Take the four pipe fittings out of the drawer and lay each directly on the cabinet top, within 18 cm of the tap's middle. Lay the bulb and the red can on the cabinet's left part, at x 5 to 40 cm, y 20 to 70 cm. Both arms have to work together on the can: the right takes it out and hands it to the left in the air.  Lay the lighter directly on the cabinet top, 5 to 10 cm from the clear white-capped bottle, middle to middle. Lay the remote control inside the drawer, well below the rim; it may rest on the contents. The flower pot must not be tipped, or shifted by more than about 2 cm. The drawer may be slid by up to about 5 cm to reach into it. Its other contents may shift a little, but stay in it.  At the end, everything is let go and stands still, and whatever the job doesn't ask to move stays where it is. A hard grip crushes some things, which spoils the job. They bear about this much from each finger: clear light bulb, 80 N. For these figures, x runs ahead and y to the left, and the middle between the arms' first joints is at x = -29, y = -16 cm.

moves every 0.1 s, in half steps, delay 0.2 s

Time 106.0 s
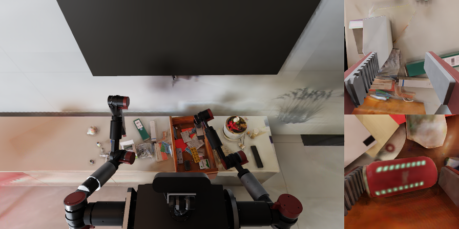C555 R545799418520595524489477597070e566735339 L421763400500600495478505598047e426731349

R500504497
R500502500500500500490
R500504500500502500490
R501504499500502500483
R500502497500500500485
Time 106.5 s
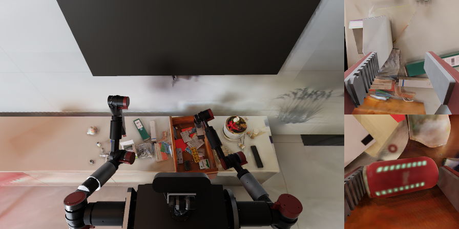C555 R545799418519595525489477597065e565735338 L421763400500600495478505598047e426731349

R500502497500500500487
R501504499500500500490
R500502500500500500490
R497490497
R496480493
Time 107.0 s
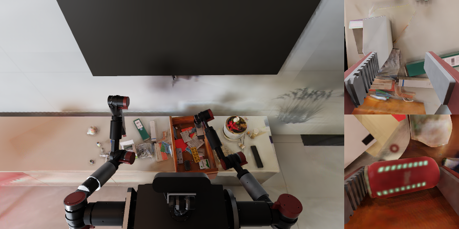C555 R545799419519595525489477597063e565735338 L421763400500600495478505598047e426731349

R497484494
R497482497
R496476496
R493474495
R493472495
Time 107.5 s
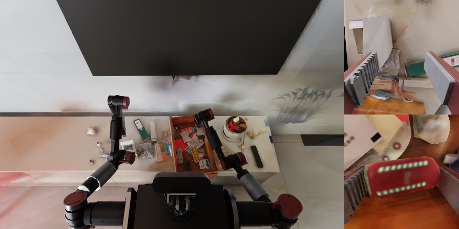C555 R545796417520595524490478597063e565736338 L421763400500600495478505598047e426731349

R495472494
R496482496
R499494499e487496495
Re487496495
hold
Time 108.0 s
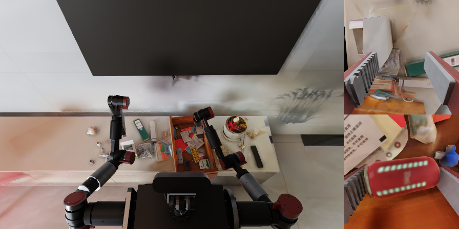C555 R544790416520595524490477597063e564735338 L421763400500600495478505598047e426731349

hold
R499498501500502500490e499498501
R493496501501506504490e497498500
R484492501505512509490e496504496
R477490499508520512490e495508491
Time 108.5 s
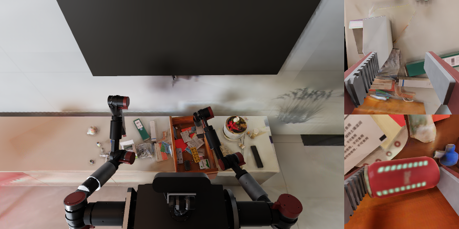C555 R544790416520595524491477597063e562735337 L421763400500600495478505598047e426731349

R472486499509524516490e493508490
R466482499512528519490e492510488
R460478499513532523490e491512487
R458474498513536526490e489512485
R455470495513540529490e488510484
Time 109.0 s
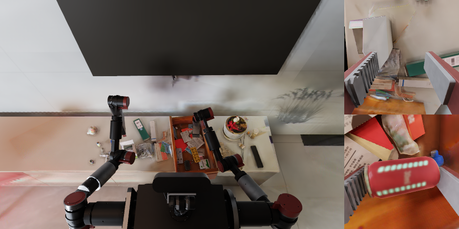C555 R537786416512595530516469593063e561736335 L421763400500600495478505598047e426731349

R454468494511542533490e487512483
R454466491510542534490e487512483
R454462491509542536490e487512483
R455460490508544539490e487512480
R458458487507544540490e487512480
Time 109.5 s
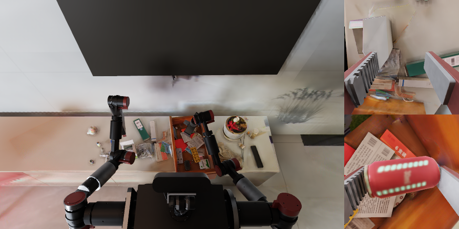C555 R525777415498592539559470575063e558739331 L421763400500600495478505598047e426731349

R459458486504542540490e487510480
R462456486503542538490e485508481
R467456485501540537490e487508483
R471458486500536538490e489508483
R475462485499532537490e489508483
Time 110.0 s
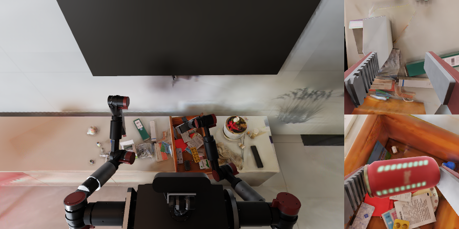C555 R514765412482586548591496542063e554742326 L421763400500600495478505598047e426731349

R478464485497530532490e489508483
R482468487497528530490e491506487
R485472490499522525490e493506487
R490478493498516518490e493504490
R495484494497512514490e495500494
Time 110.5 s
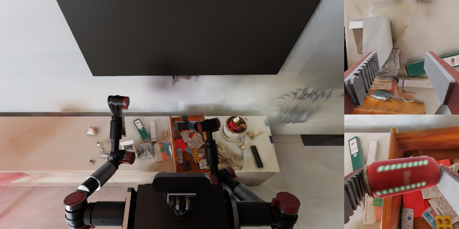C555 R508755408471579554596525514063e552744322 L421763400500600495478505598047e426731349

R496492496498508510490e499502496
Re500502497
hold
hold
hold
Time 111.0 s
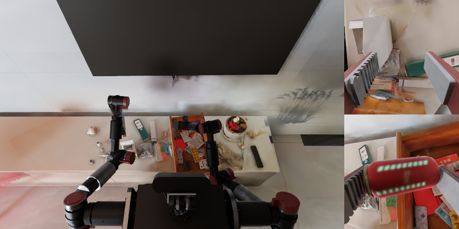C555 R507752407468577555594534507063e551745320 L421763400500600495478505598047e426731348

hold
L517504503502504493500e504500499
L562508508505518473500e519502494
L620506514512536448500e533502489
L665492516520546430500e546502485
L693466514527548418500e556500478
L694436509534542414500e559498475
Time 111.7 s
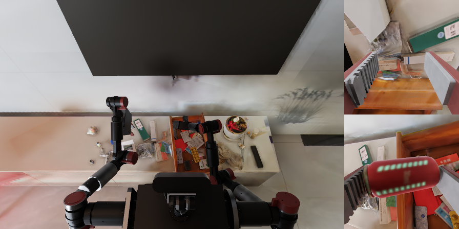C555 R507752407468577555594534507063e551745320 L439764403527596499499501600047e431731347

L672412506539534415500e558498474
L638404505535522423500e550496475
L598414502529512440500e540496479
L552444501518506464500e525498485
L518478499506502486500e509500495
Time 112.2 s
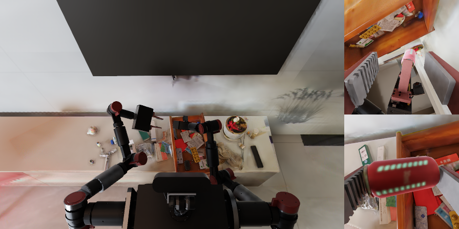C555 R507752407468577555594534507063e551745320 L482745405585552506517461590047e444731341

L503496500
hold
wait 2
L513510502502504496500e499506499
L538532503508510485500e495516494
L551546502512512475500e493524490
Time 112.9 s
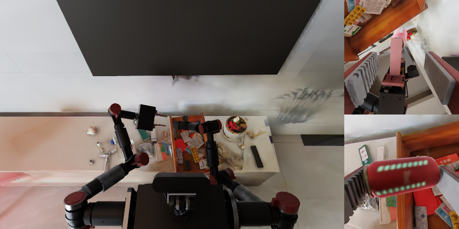C555 R507752407468577555594534507063e551745320 L487740405591541507514454588047e446731339

L541538500508508479500e492520491
L517516501502504490500e494508497
L503502500
hold
hold
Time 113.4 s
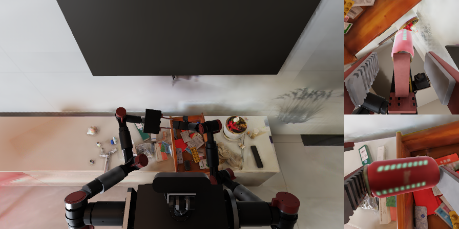C555 R507752407468577555594534507063e551745320 L496748405596528502514447583047e445734338

hold
L511504500
L523508504
L528508504
L527508502
Re514502512 L520506501
Re517502512 L520506501
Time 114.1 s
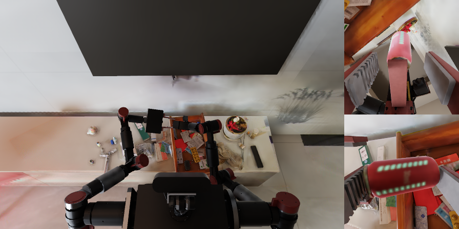C555 R507752407468577555594534507063e551745320 L499749406596528503513446583047e446734337

L525506501e499512493
L528506501e499514493
L527510500
L527510500
L520506498
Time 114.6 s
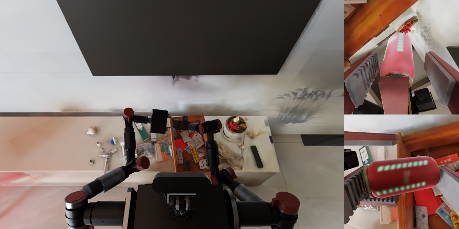C555 R507752407467577555593535507063e553745321 L506750406596528503513446583047e447735336

L507502499
Re510502507
Re510500507 L500500500500500500493
L500500500500500500493
L500500500500500500486
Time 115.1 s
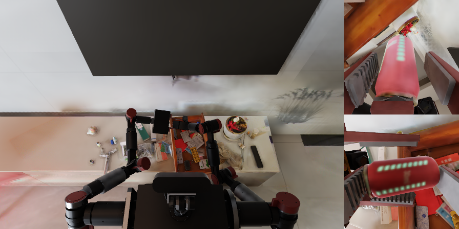C555 R507752406467577555593535506063e553746322 L509751406596528503513446583045e448735336

L500500500500500500486
L500500500500500500486
L500500500500500500486
L500500500500500500486
L500500500500500500493
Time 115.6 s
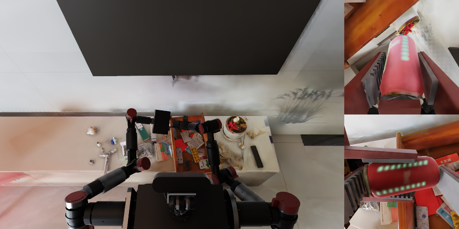C555 R507752407468577555593535505063e554746322 L509752406596528502514446583030e448735336

L500500500500500500493
R500500500500500500514 L500500500500500500493
R500500500500500500508
R501500501500502500505
hold
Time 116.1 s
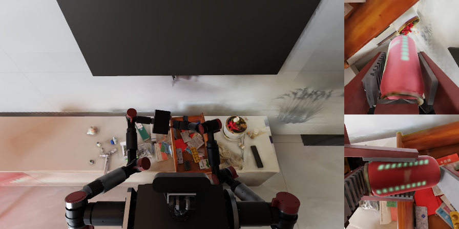C555 R507752407467577555593535507068e554746322 L509752406596528502513446583030e448735336

hold
hold
R503488494 L500496500
R505480490 L500492500
R506478492 L500490500e492510500
R505480493 L500492500e489512500
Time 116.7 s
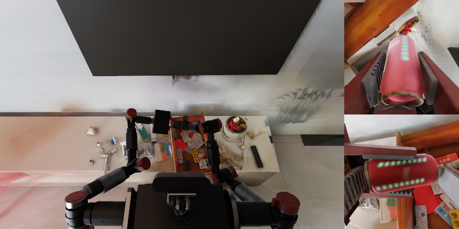C555 R507751406468577555594535506070e554745323 L509751406596528503513446583030e448735336

R503484494 L500496500
R503486494 L499494501
R503486494 L497492500
R503486494 L497492500
R503486497 L499494499e489510500
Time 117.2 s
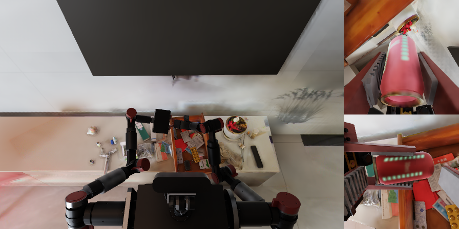C555 R508747404468577555594534506070e554744324 L509749406596528502513446583030e447737336

R502488496e507496510 L499494499e487512501
R502490496 L497496500
R504490499 L499496501
R503492497 L499496501
R500492497 L499496499
